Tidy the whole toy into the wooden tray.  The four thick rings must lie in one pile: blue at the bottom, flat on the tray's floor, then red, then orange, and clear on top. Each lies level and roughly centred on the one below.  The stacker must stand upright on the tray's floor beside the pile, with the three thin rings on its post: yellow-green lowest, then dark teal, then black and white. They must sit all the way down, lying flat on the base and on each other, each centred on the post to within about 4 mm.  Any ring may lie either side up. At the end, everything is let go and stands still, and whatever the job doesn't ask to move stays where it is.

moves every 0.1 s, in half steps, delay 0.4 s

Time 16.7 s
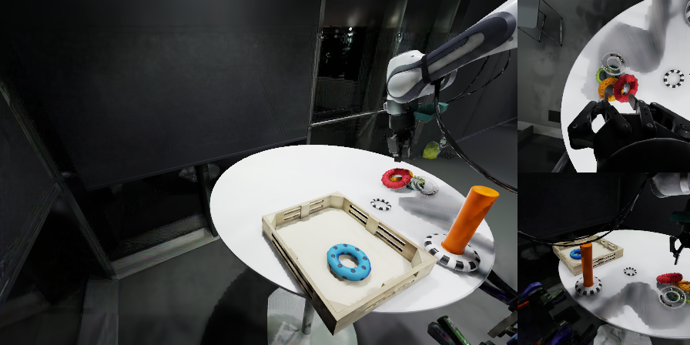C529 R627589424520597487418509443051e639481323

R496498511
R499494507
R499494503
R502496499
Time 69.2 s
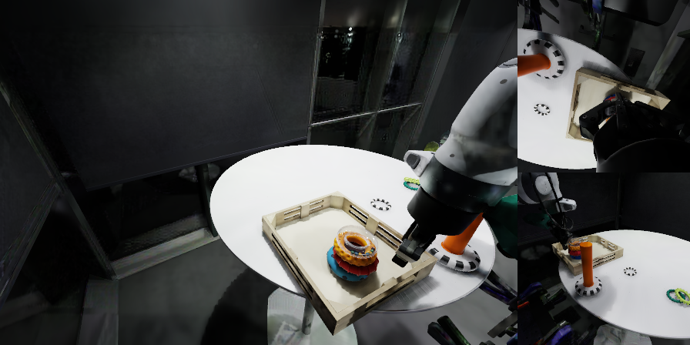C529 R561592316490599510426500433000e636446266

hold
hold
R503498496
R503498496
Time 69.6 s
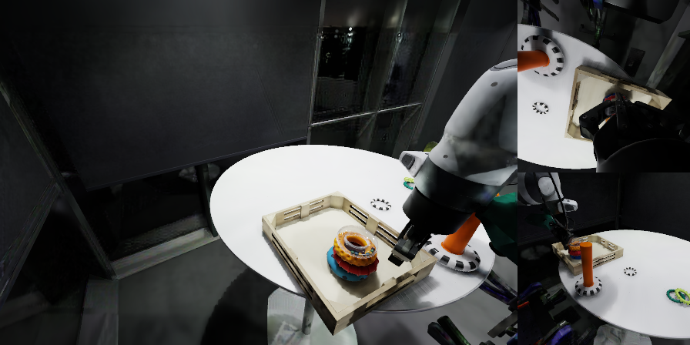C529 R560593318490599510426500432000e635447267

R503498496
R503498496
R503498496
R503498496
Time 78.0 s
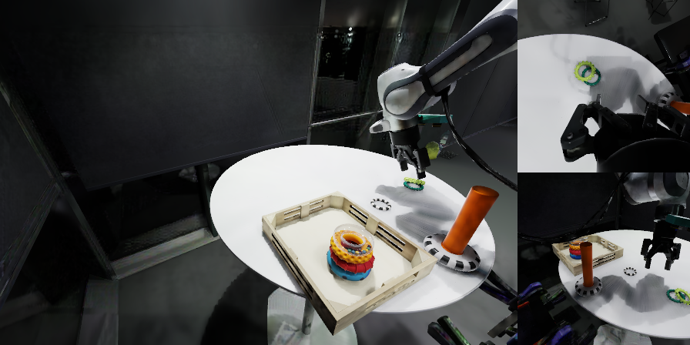C529 R625593402537591480499479402082e630473315

R530514550488482494500
R528514544489484496500
R524514537488486499500
R517512527488490499500
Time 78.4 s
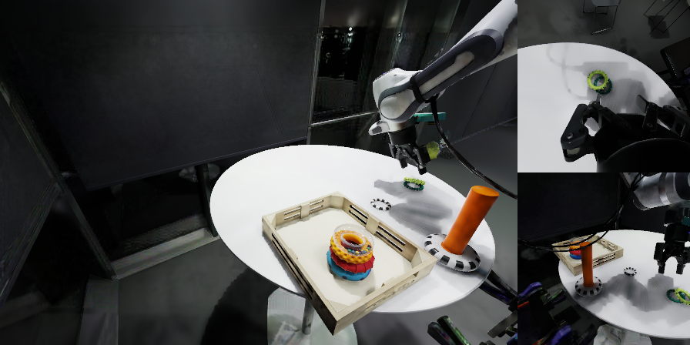C529 R631594410543588481505476403082e629479320

R513510523489492501500
R511510519489492501500
R510510517489492501500
R510510515491492500500
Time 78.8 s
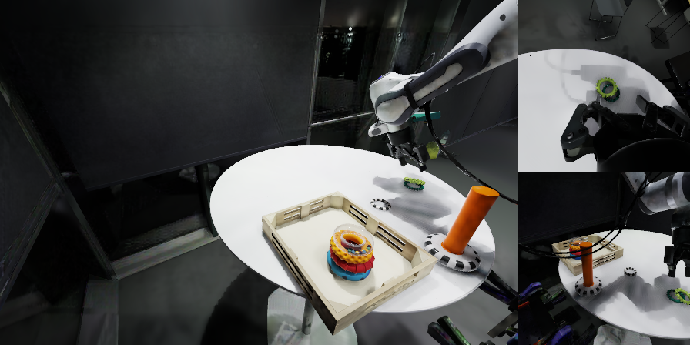C529 R636595417548586483511474404082e629485323

R511510515492492502500
R510510511490494502500
R506508508490496502500
R504508503491496504500
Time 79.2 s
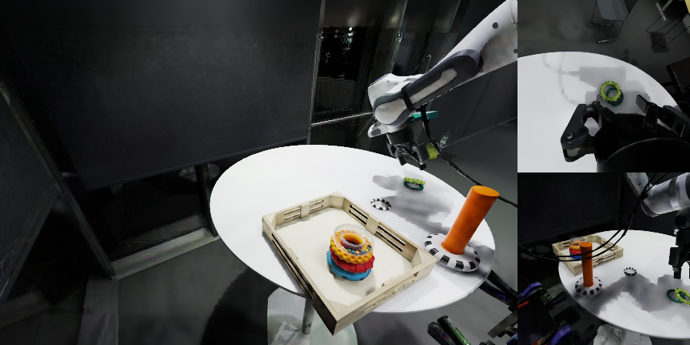C529 R638596420550585483513473405082e629488325

R500508500491496504500
R499506498491496504500
R499506498491498504500
R499506498494498505500
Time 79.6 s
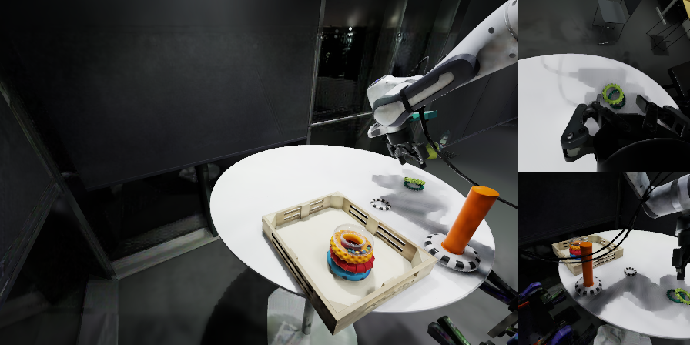C529 R639596422551584484515473405082e629490326

R495508498495500504500
R492506497
R491504495
R492502497
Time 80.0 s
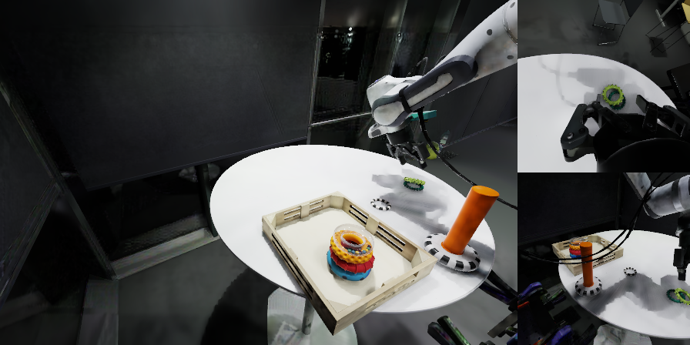C529 R640596422552584483516470406082e629491327

R494500496
hold
hold
hold
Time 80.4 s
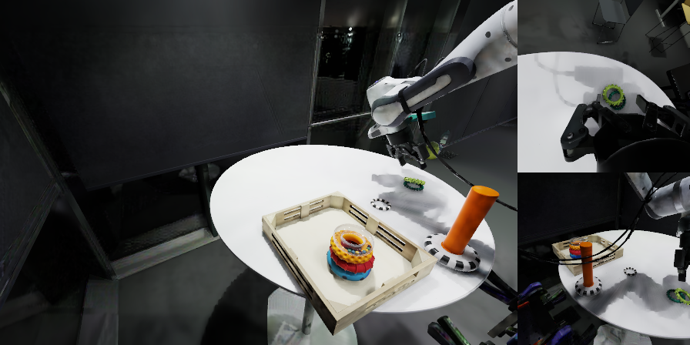C529 R640597422551584481517469406082e629492327

hold
R512514497506500499500
R520528495510502498500
R531550492518502496500
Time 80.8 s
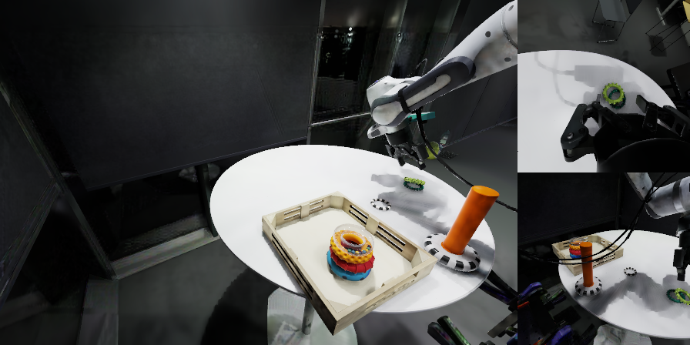C529 R639597422550585481516469406082e630492327

R541566487523502493500
R539564484521502492500
R530554479516500492500
R518532482513500494500
R510516489511498495500
R508504494508498494500
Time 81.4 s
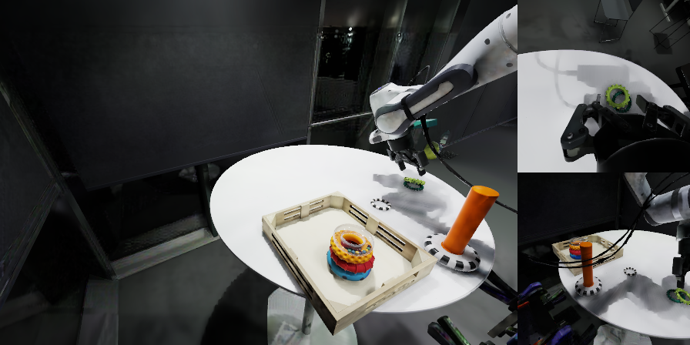C529 R643606422550586486515475404082e630492327

R507496497508498494500
R507494497508498494500
R507494497508498494500
R507494497508498494500
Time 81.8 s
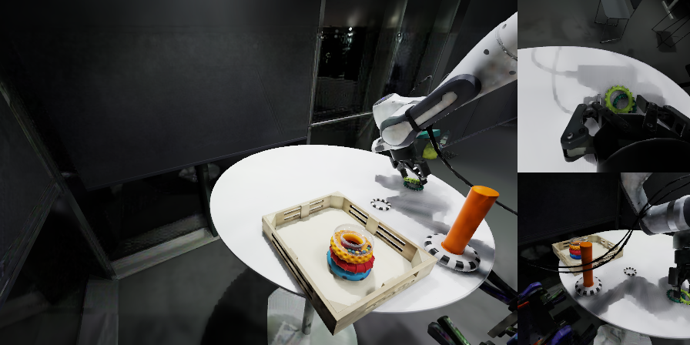C529 R644611420550586487515477404082e630492327

R506494493506498495500
R505494491503500496460
R505494491502500499460
R504496494500500500460
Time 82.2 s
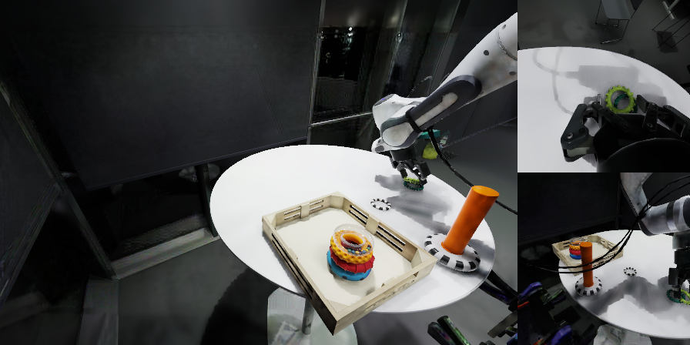C529 R644611421551585489515479403082e630492327

R504498498500500500460
R501500502500500500460
R499502503500500500460
R499504503500500500460
